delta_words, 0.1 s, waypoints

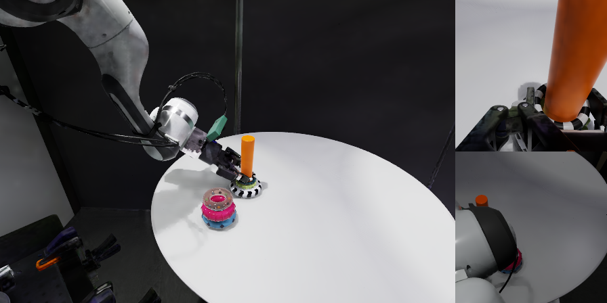R 59 438 648, 85 51 -14, -16 0 -99, 60. Camera 500, -1 48 88, 100 1 0

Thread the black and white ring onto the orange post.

R right 1 away 2 tipaway 0 close 40
